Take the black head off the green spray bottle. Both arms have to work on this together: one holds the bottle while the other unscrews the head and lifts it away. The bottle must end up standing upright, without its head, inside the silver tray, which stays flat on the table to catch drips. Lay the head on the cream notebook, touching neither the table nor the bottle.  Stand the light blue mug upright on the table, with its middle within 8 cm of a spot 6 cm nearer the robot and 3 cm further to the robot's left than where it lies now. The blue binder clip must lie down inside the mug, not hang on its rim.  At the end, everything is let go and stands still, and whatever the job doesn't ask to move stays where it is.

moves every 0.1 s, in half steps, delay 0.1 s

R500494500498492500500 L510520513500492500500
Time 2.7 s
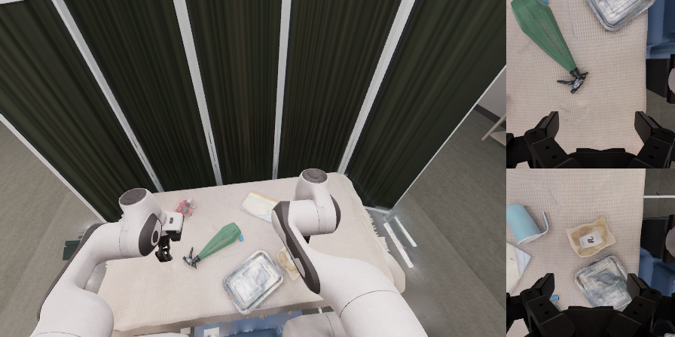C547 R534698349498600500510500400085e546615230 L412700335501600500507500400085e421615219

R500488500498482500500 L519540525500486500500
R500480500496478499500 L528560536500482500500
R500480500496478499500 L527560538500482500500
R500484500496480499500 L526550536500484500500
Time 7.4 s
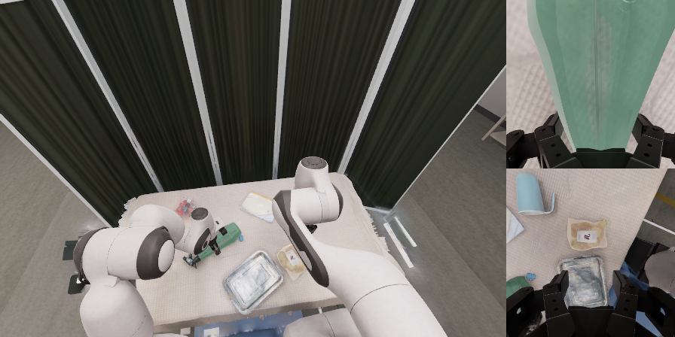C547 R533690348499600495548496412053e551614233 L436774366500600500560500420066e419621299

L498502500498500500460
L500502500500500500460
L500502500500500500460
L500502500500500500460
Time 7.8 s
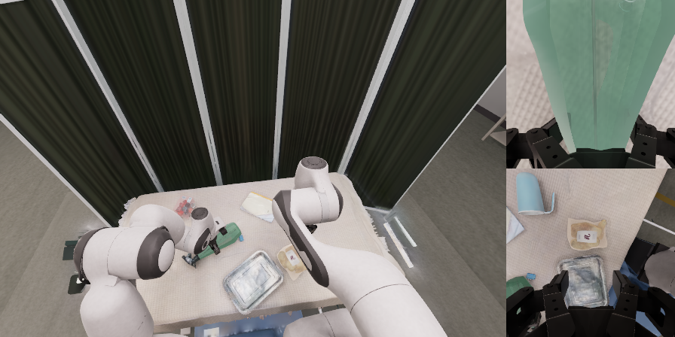C547 R533690348499600495548496412053e551614233 L436774366500600500560500420062e419621299

L500486500
L500472500
L500452500
L499446496
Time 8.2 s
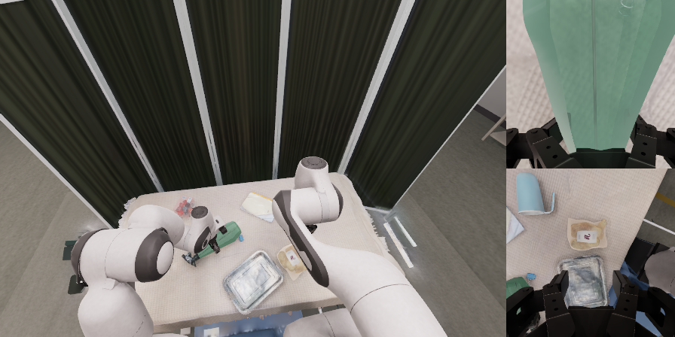C547 R533690348499600495548496412053e551614233 L436769366499600500560500420062e419619296

L499454496
L501464496
L500482498
L500494498
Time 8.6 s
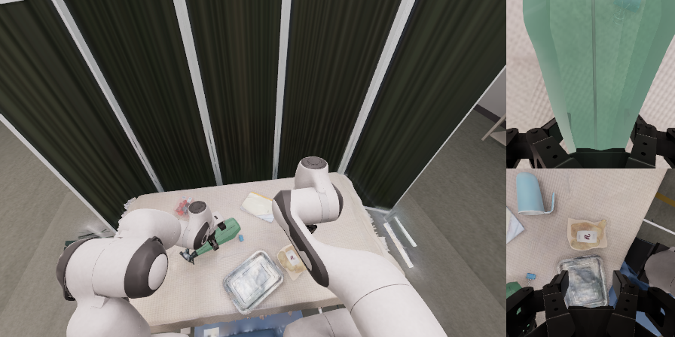C547 R533690348499600495548496412053e551614233 L436761366500600500560500420062e420615289

hold
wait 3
L507494493495494495490
L514490488489488493490
L525482481481484490490
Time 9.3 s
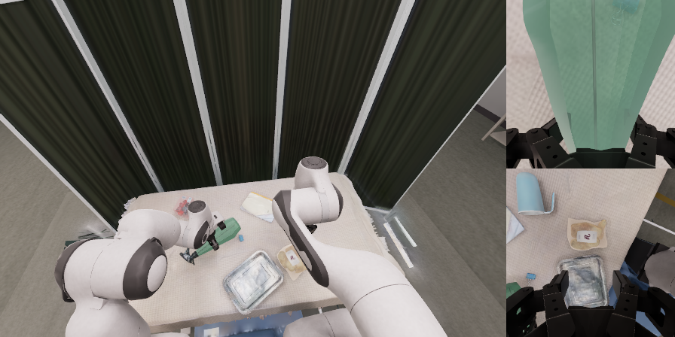C547 R533690348499600495548496412053e551614233 L437761364503600496564495423062e420615288

L529478479479480489490
L531478476475478489490
L530478474475476489490
L532476474473476489490
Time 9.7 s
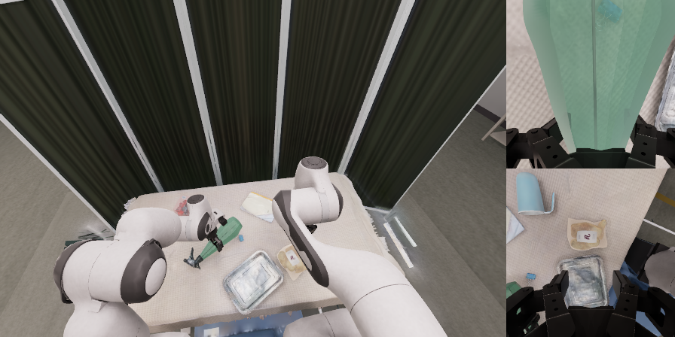C547 R533690348499600495548496412053e551614233 L443757359512597480574478437062e420615288

L533476476473478491490
L531476476471478492490
L531478478471478492490
L531476476470478494490
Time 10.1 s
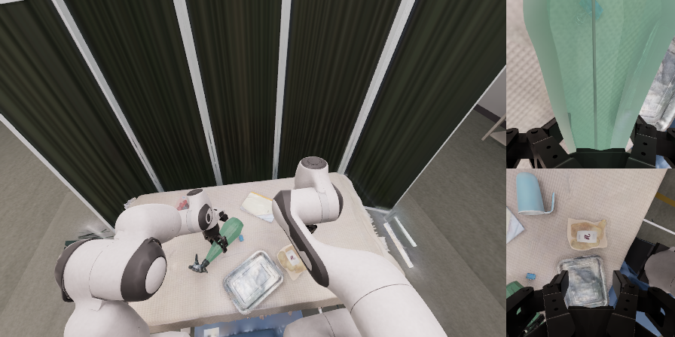C547 R533690348499600495548496412053e551614233 L450752354523590464582461457062e419615289

L531472476470480496490
L533470476470480496490
L531470478470480496490
L529472475468482498490
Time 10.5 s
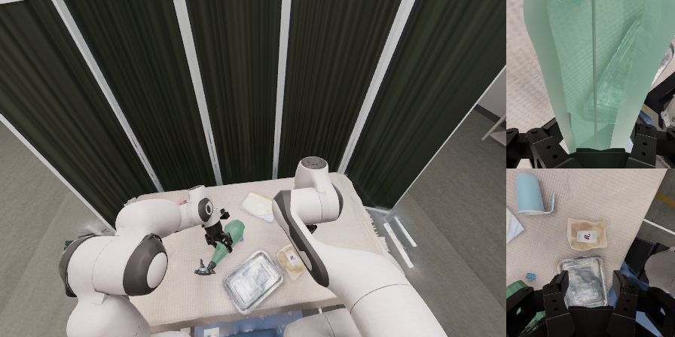C547 R533690348499600495548496412053e551614233 L457746348533580450585452479062e419617292

L529470475468482498490
L531470478468482500490
L529472477468482500490
L529470477466486500490
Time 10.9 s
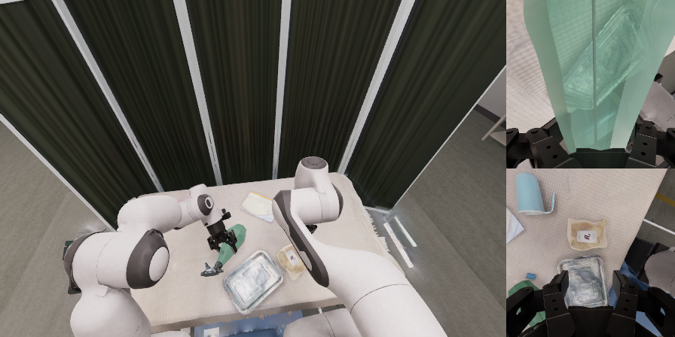C547 R533690348499600495548496412053e551614233 L463740343541566437586449503062e418619295

L531470478466486502490
L531470478465486504490
L531470476465488504490
L529470475465490504490
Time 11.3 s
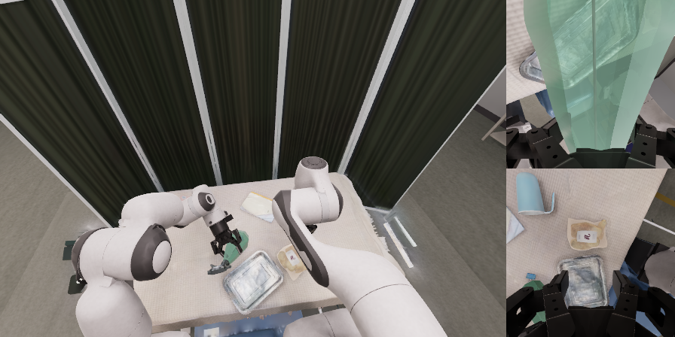C547 R533690348499600495548496412053e551614233 L470734338547549427585454524062e418621300

L529472477465490504490
L531474478465490504490
L531476476463492503490
L531482478463494505490
